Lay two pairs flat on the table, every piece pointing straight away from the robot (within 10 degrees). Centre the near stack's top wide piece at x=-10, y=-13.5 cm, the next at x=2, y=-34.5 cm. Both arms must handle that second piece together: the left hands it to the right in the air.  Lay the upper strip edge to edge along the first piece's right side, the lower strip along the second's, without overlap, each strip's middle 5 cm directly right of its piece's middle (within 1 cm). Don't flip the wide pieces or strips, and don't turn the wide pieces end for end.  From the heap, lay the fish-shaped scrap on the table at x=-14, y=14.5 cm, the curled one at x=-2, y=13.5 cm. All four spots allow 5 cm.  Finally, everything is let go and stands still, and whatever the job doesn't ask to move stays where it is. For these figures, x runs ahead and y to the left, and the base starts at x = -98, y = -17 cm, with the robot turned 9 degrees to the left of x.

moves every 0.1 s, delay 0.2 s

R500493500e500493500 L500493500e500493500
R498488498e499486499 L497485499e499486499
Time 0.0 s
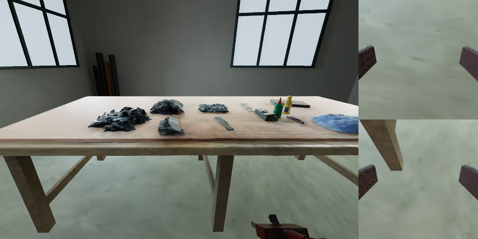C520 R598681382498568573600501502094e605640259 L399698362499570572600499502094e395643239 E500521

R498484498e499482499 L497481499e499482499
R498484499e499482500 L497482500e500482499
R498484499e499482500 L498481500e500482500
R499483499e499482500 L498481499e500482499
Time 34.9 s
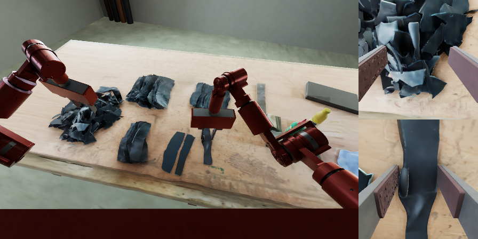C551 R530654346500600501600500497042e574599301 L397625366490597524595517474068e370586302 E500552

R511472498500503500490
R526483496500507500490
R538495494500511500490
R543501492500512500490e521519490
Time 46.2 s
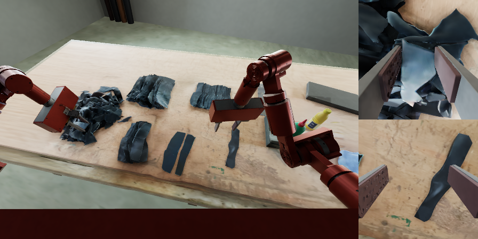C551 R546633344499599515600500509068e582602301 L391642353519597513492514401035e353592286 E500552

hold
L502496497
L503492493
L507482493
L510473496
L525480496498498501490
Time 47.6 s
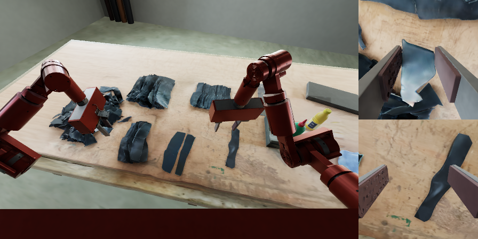C551 R546633344499599515600500508068e582602301 L425643345515599500501500400035e373595299 E500552

L500519500
L500509500500500500514
L500502500500500500514
L500499501500500500507
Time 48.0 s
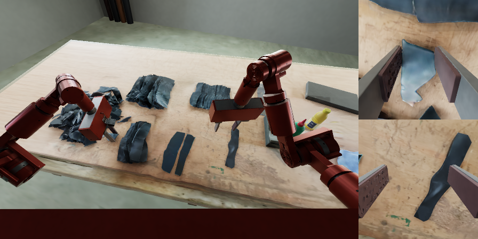C551 R546633344499599515600500509068e582602301 L424652345514599499502499400041e374599296 E500552

hold
hold
hold
hold
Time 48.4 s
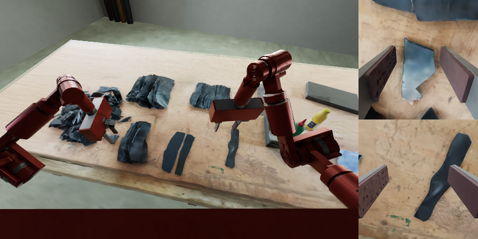C551 R546633344499599515600500509068e582602301 L424652345514599499502499400048e375599297 E500552

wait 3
L500491500
L500483500
L505470500501498501500
L510459500501495501500
L516472501503484503500
L520489502505474505500
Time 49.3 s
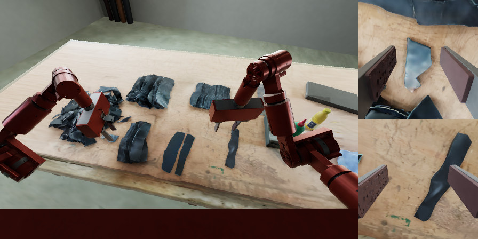C551 R546633344499599515600500509068e582602301 L426640345513599500505499400048e378596299 E500552

L525498501505471506500
L528501501505471506500
L529502500505471506506
L528502500505471506506
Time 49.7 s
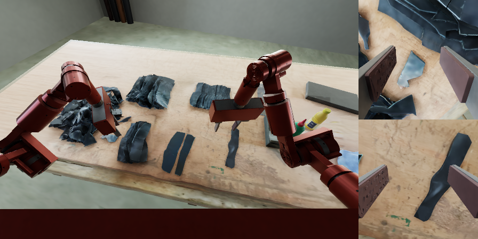C551 R546633344499599515600500509068e582602301 L436637346502599511546509412048e390596303 E500552

L529501500506471506500
L529501500505471506500
L529502500505471506500
L529501500505471506500
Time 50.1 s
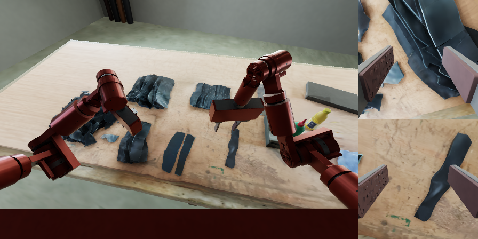C551 R546633344499599515600500509068e582602301 L447639346487598516579520442054e409597303 E500552

L522504500504477505505
L516508501503482504505
L505513502502491502500
L499516502
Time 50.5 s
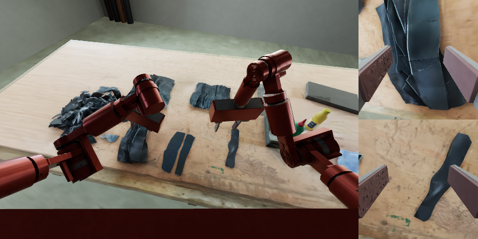C551 R546633344499599515600500509068e582602301 L456641346473595514592530475058e424595302 E500552

L497511502
L499503501
hold
hold
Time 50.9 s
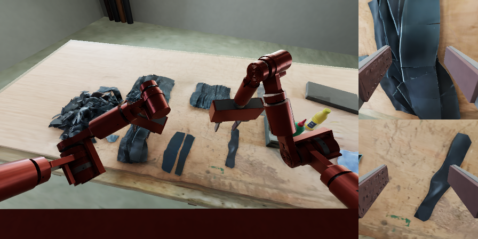C551 R546633344499599515600500509068e582602301 L456645346473595514593530476058e425596301 E500552

L499505500
L498511501
L497512502
L496511502
L498506501500501500479
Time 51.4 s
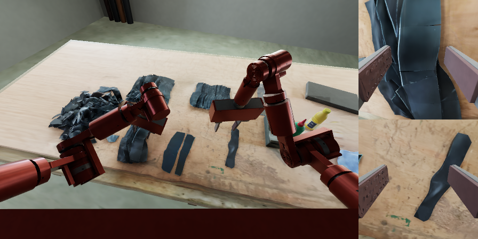C551 R546633344499599515600500509068e582602301 L455649347473595515593530476058e424597301 E500552

L499502500500500500479
L500500501500500500490
L500500500500500500491
L500499500500500500491
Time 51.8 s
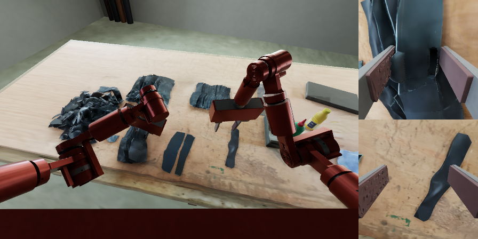C551 R546633344499599515600500509068e582602301 L455650347473595515592530476047e424598300 E500552

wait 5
R491498498502496501500 L502493499
R483496495505493501500 L504486498
R467490491510487502500 L509474497499496496490
R454487488513482502500 L512465497498492491490
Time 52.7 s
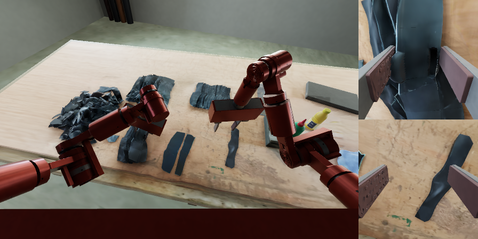C551 R543632343498598518599500512068e580603300 L455648347472595515592530475047e425597301 E500552

R448485486514480503500 L520462496498486487490
R446485485515479503500 L526462495498481485490e507478509
R446485485515479503500 L534472495499476488490e513477507
R446485485515479503500 L537480495500472492490
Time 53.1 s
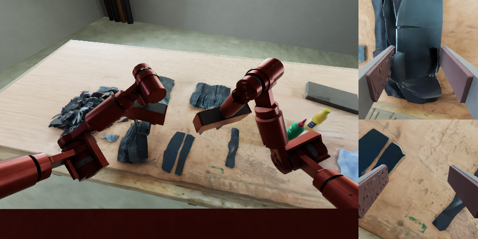C551 R522626338486592536592498540068e573605296 L463633345488599508599513495047e429590303 E500552

R448485485514480503500e482504489 L538485494499474493490
R449486485514480503500e483503490 L535486495500476493490
R462489489510486502500 L524490497500483495490
R475493492507491501500 L515494498500491497490
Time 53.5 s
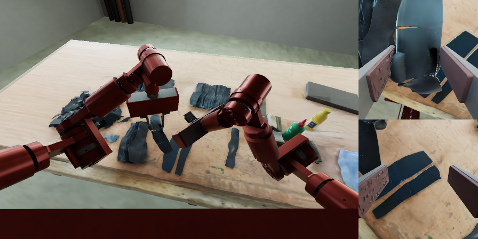C551 R499620332469582548576491565068e567606293 L478626343497600504594501535047e432580306 E500552

R488496496504495501500 L507497499500496499490
R497499499 L502499500
hold
hold
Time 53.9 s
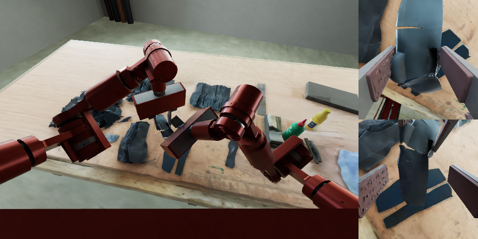C551 R493618329464579550570487571068e565607292 L483624342499600504591499542047e432576308 E500552

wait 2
R497505501500502499500
R495511502
R494514503500503500500
R493516504499503500500
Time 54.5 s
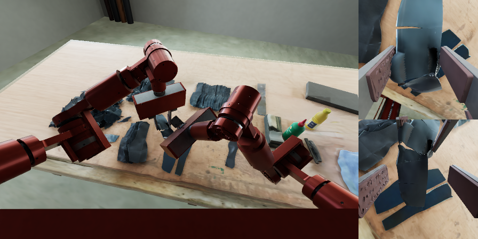C551 R492620330465579551571486570068e565607291 L483624342499600504591499542047e432576308 E500552

R493514505
R495512507
R496511507
R496510506
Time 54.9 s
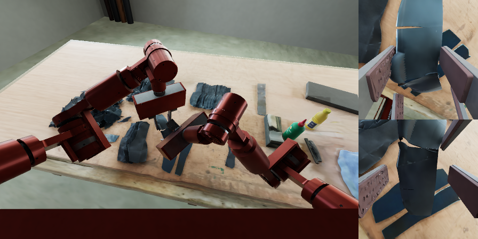C551 R489626332466579551572487568068e564609289 L483624342499600504591499542047e432576308 E500552

R498505503500500500472
R500501501500500500472
R500500500500500500486
R500500500500500500490
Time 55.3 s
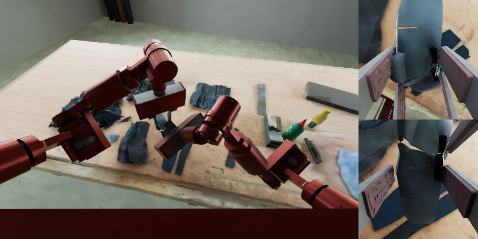C551 R488628334466579551572487568050e565610288 L483624342499600504591499542047e432576308 E500552

R500500500500500500490
R500500500500500500490
hold
hold
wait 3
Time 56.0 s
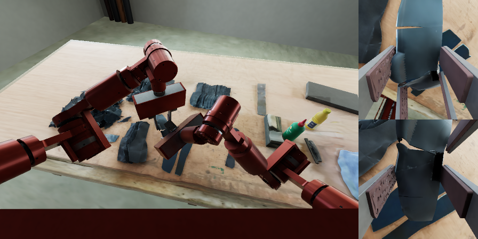C551 R488628334466579551572487568050e565610288 L483624342499600504591499542047e432576308 E500552

hold
hold
hold
hold
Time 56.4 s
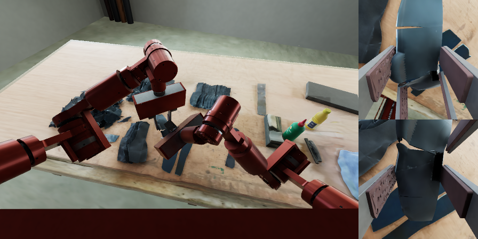C551 R488628334466579551572487568050e565610288 L483624342499600504591499542047e432576308 E500552

hold
L500499500500500500514
L500500500500500500511
hold
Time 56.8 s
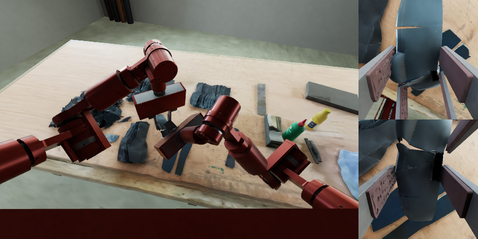C551 R488628334466579551572487568050e565610288 L483624342499600504591499542053e432576308 E500552

hold
hold
hold
hold
